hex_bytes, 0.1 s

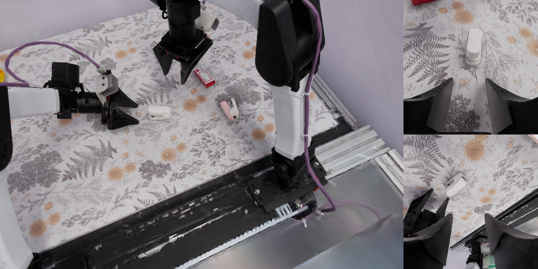R -63 530 459, 0 100 0, 83 0 -56, 51. L -194 663 430, 93 31 17, 18 -1 -98, 52. Camera 690, 0 88 47, 100 0 0

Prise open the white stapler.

8008008008008008007087ED803822800800800707
